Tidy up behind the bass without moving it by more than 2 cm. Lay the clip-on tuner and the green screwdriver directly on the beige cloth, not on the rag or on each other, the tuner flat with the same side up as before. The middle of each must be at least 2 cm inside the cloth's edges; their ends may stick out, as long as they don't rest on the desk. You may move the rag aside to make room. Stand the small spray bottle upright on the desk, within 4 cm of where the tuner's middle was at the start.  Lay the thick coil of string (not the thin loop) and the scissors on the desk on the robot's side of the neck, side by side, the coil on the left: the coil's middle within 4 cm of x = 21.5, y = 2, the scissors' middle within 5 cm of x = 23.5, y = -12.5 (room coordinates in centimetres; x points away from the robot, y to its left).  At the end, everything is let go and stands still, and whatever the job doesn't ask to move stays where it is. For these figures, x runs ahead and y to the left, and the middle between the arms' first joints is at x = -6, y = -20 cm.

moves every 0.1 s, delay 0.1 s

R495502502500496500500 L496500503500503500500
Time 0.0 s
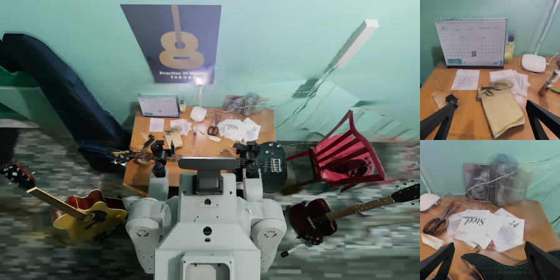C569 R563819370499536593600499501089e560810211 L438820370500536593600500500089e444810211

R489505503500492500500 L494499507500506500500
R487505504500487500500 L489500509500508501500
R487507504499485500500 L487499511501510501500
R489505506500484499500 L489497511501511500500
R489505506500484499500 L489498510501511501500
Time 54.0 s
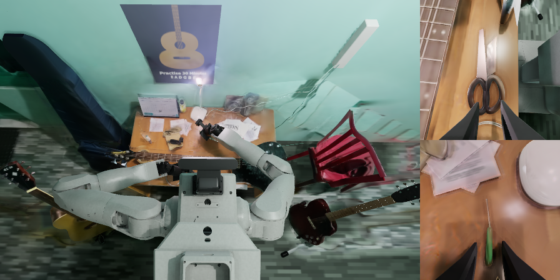C569 R494860401456584532560501580031e596793312 L474843323555584502505499400026e353754280

R499501500500500500469 L494490504
R499500500500500500469e503495504 L497500502
R499500500500500500483e503496504
R499500499500499500493
R500500500500500500493
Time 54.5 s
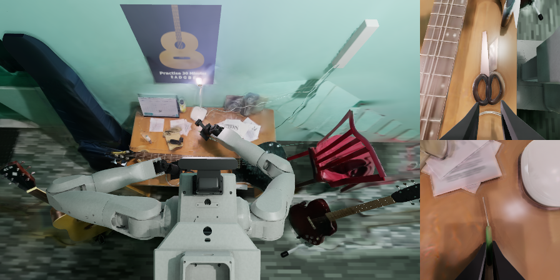C569 R493860401456584532560501580008e597792313 L471836324554584503505500400026e351750278

R500501499500500500493
R497489501
R496479503
R494476503500499501493
R493477506501496501493e506484516
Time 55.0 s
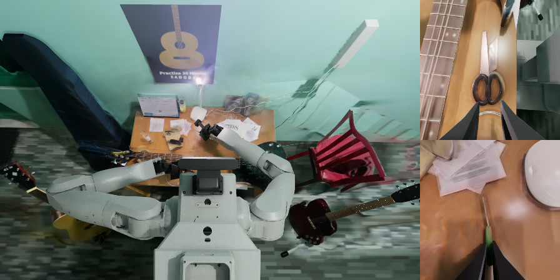C569 R492858400456584531559502581008e597791313 L471836324554584503505500400026e351750278

R495482505501495500493e507481519
R497483506502495499493
R497484507502497500493
R496489503501497501493
R496492500500497501493e504486513
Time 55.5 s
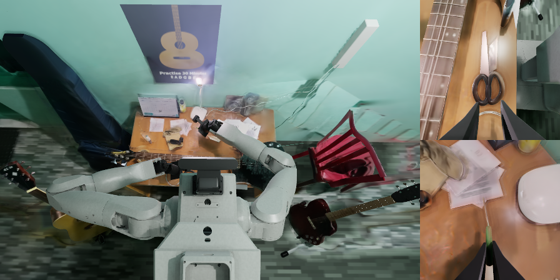C569 R490850403454584529554501584008e598785319 L471836324554584503505500400026e351750278

R496493499500497500493e505483514
R498489503501497499493
R499486509
R499491506
R499498501e502494504
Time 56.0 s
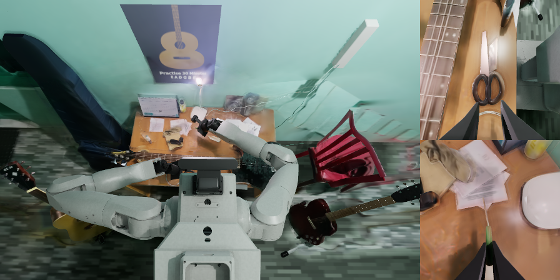C569 R488847402453584527550500586008e599781324 L471836324554584503505500400026e351750278

Re502495503
hold
R501498502
R501497502
hold
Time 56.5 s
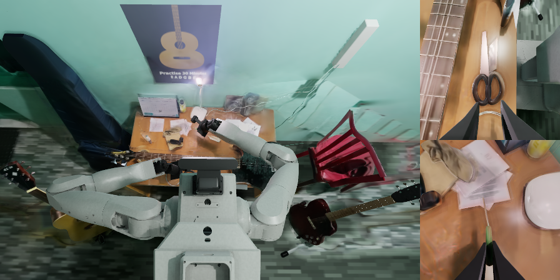C569 R488848401453584526550501587008e600780324 L471836324554584503505500400026e351750278

hold
hold
hold
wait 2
R491500499499496500493
R482500500500493500493
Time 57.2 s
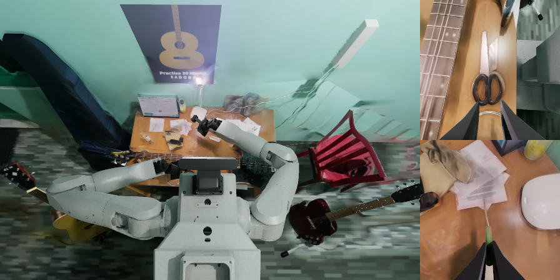C569 R488847402453584527550500587008e600779325 L471836324554584503505500400026e351750278

R474497501500489500493
R465493499500485501493
R463492496500483501493e477480527
R465492497502483501493e476480526
R468494497502482500493
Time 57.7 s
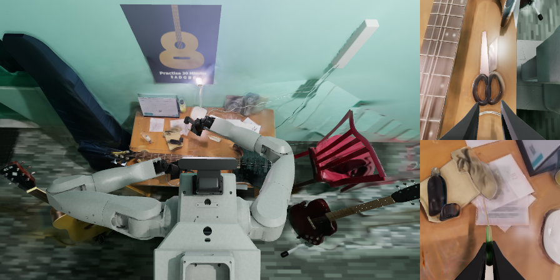C569 R475847399447584514528502596008e592773334 L471836324554584503505500400026e351750278

R469495496501482500493
R469497493501482500493
R468497491501483500493e470499509
R469501491500484500493e468505505
R469506490500485500493
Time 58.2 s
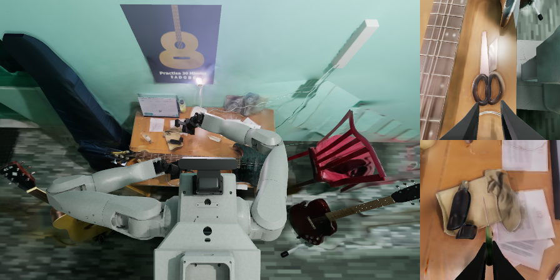C569 R461845396445584498497500600008e579767342 L471836324554584503505500400026e351750278

R474514489500486500493
R479517492500488499493
R486512497500493499493e478513495
R491511499500497500493e484517491
R492512497498499501493
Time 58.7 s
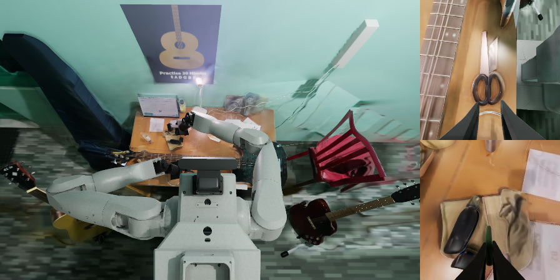C569 R450849394447584488477499597008e566770343 L471836324554584503505500400026e351750278

R498519494
R498513496
R497507498e494510493
R497507497e494511493
R496509496
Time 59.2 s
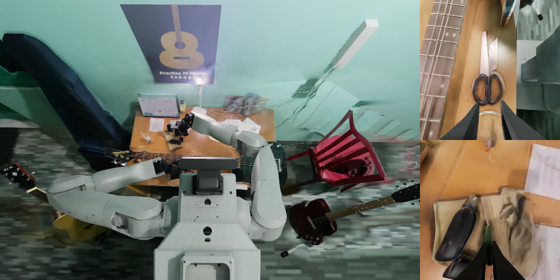C569 R450854394447584487476500597008e563774341 L471836324554584503505500400026e351750278

R498509495
R499508497
R499508498
R499506498
R499505497
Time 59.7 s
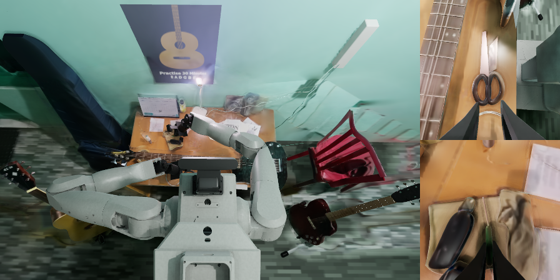C569 R449856394447584487477500597008e561776340 L471836324554584503505500400026e351750278

R499503497
R500502498
R500502498
R500502498
R500502499
R500502499
hold
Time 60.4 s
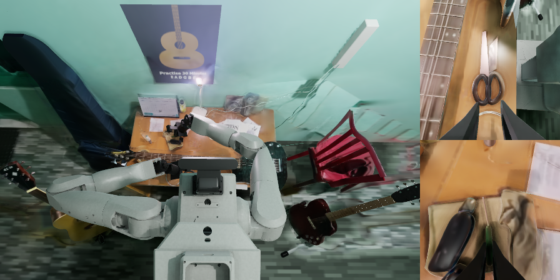C569 R448857393447584487477500597008e560776339 L471836324554584503505500400026e351750278

hold
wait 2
R500500500500499500515
R500500500500499500515
R500500501501500500512
hold
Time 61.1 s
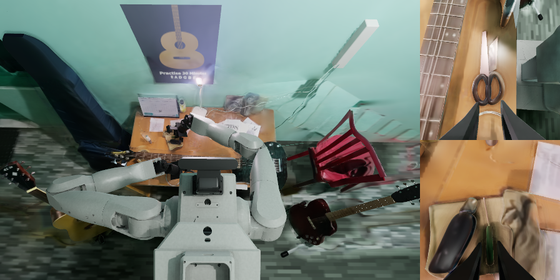C569 R448858393447584486476501597020e560776339 L471836324554584503505500400026e351750278

hold
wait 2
R503491501
R505482501
R504469500
R505460505
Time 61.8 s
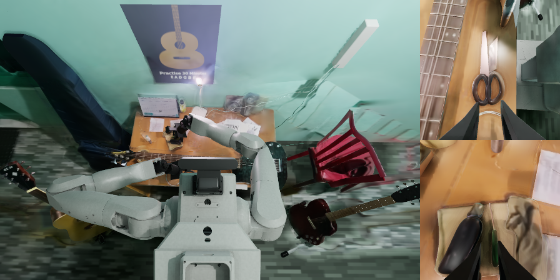C569 R448854390447584486475500597021e562775340 L471836324554584503505500400026e351750278

R503457506
R501460505e511490505
R502478501e506497501
R501494499
R503505497
